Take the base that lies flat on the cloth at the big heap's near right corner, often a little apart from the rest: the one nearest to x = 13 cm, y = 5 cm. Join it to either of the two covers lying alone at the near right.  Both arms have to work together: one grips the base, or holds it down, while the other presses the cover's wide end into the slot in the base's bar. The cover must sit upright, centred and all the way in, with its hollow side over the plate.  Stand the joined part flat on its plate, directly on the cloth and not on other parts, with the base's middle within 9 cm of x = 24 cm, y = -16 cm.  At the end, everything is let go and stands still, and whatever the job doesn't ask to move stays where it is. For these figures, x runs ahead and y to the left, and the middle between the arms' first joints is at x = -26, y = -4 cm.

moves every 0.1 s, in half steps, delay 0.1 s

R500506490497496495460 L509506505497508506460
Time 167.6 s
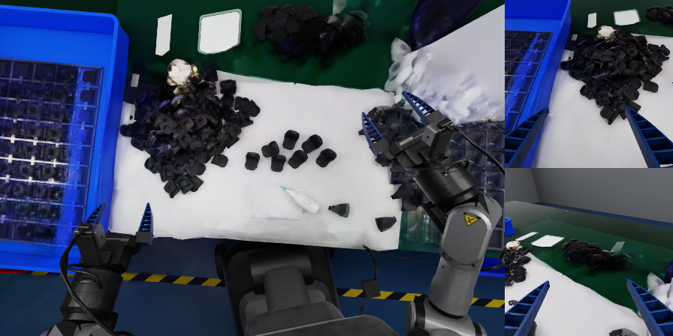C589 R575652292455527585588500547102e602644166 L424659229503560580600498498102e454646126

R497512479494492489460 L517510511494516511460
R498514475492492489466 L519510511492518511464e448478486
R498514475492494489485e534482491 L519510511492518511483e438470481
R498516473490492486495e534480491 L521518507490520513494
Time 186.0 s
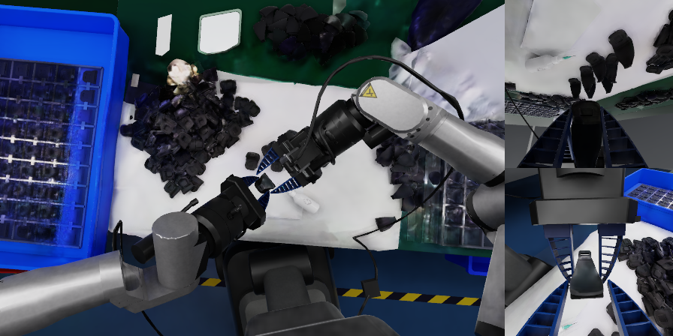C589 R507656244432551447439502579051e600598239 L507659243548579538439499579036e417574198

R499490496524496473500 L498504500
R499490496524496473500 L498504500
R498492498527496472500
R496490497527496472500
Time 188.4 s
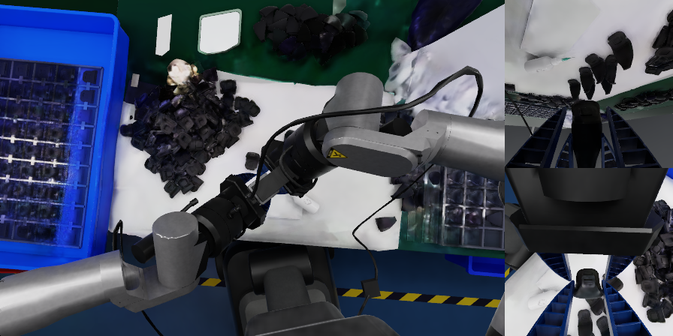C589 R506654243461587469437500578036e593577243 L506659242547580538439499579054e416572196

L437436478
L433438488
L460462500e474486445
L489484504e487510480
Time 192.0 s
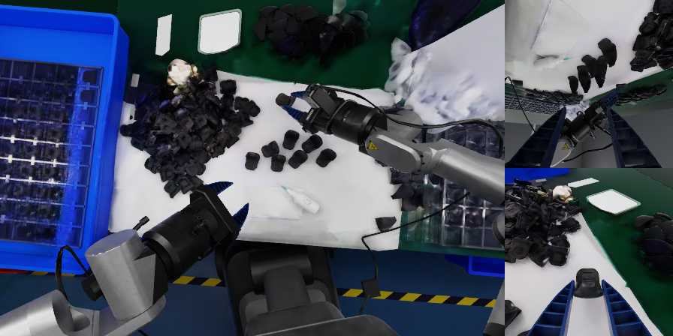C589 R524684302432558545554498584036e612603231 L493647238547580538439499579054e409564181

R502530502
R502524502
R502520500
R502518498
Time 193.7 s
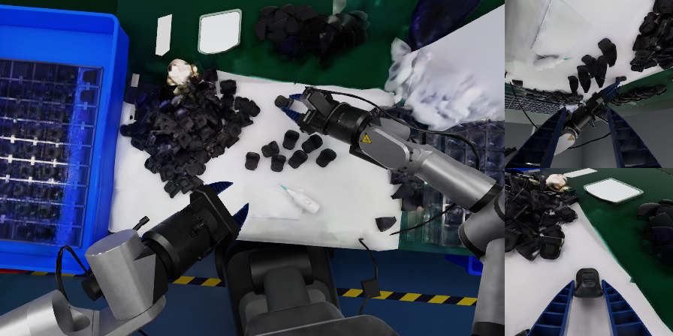C589 R524693303432558545555499584036e608615227 L493647238547580538439499579054e409564181

hold
R500502498498500500524
R500502498498500500524
R500498502500500500516
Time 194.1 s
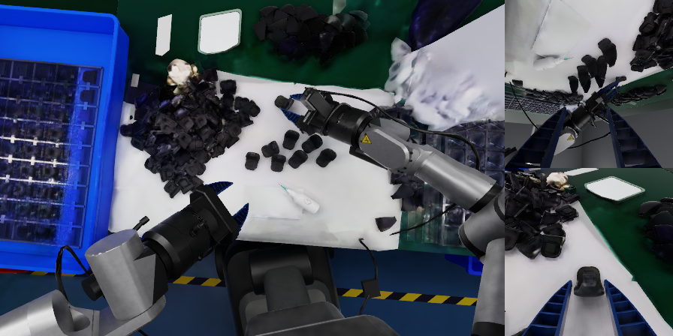C589 R524694303432559544555499584050e608615227 L493647238547580538439499579054e409564181

R499494506
R499496504
R499496504
R499496504
R517466493
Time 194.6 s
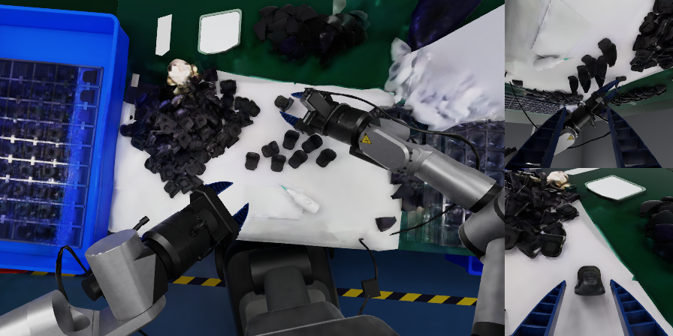C589 R524694303432559544555499584059e609613227 L493647238547580538439499579054e409564181

R534438479
R540426476
R538428473
R538426475
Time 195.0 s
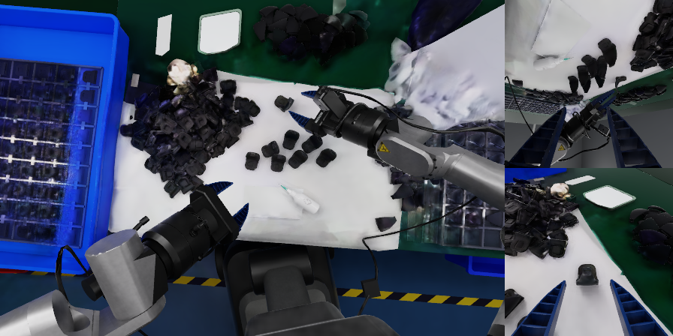C589 R530682299433559545555500583059e617602228 L493647238547580538439499579054e409564181

R540424478
R522456487
R507488495
R499502494
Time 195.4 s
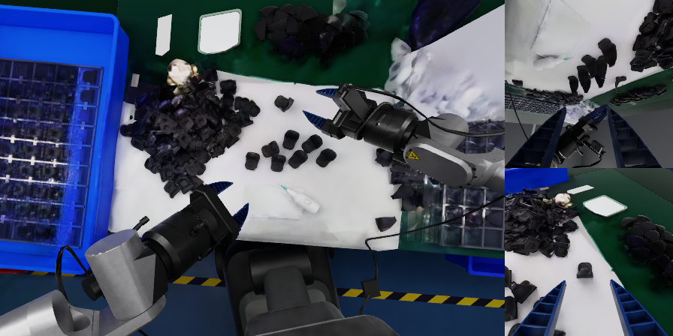C589 R537670297433559545555499584059e624590225 L493647238547580538439499579054e409564181

R499502496
R499502496
hold
hold
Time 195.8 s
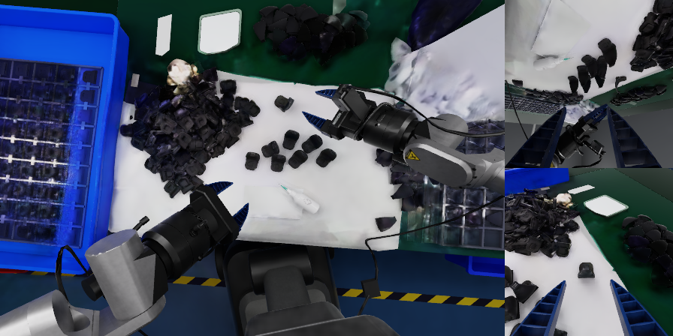C589 R536671296432559545555499584059e624590225 L493647238547580538439499579054e409564181

hold
hold
hold
hold
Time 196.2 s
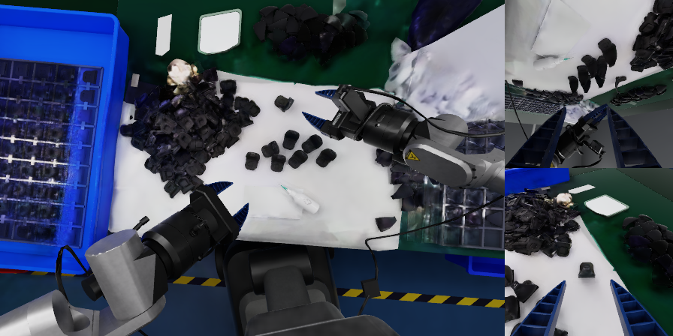C589 R536671296432559545555499584059e624590225 L493647238547580538439499579054e409564181

hold
hold
hold
hold
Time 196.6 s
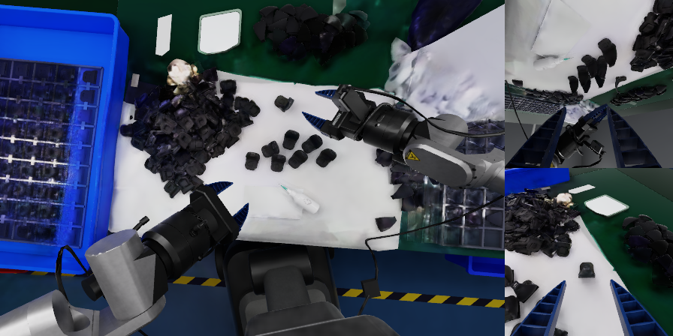C589 R536671296432559545555499584059e624590225 L493647238547580538439499579054e409564181

hold
hold
hold
hold
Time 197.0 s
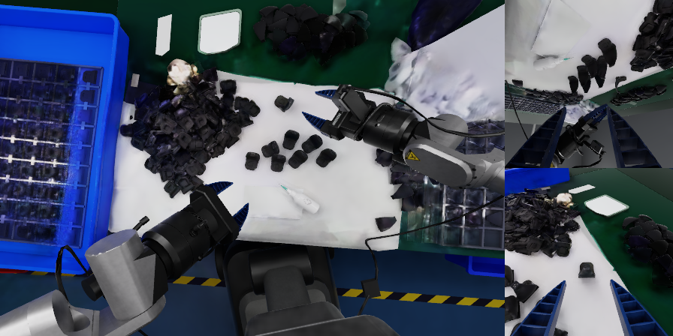C589 R536671296432559545555499584059e624590225 L493647238547580538439499579054e409564181

done
